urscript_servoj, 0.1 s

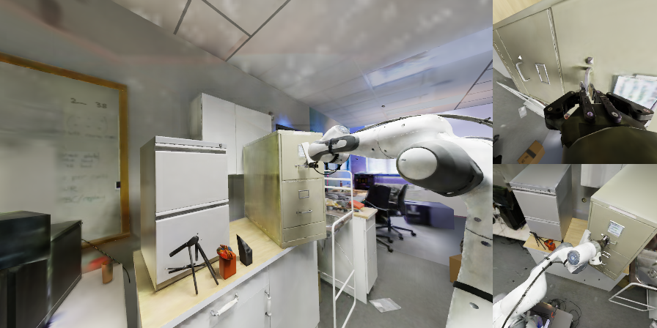R joints -13 -5 -18 -98 7 155 79, 623 -389 537, 79 -40 -46, 42 -20 89, 13. Camera 49 521 540, 81 -59 2, -59 -81 -3
servoj([-0.2307, -0.0820, -0.3168, -1.7145, 0.1299, 2.7065, 1.3732])
rq_move(217)

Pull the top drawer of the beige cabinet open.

servoj([-0.2569, -0.3063, -0.2991, -1.9093, 0.0303, 2.6580, 1.4159])
rq_move(254)
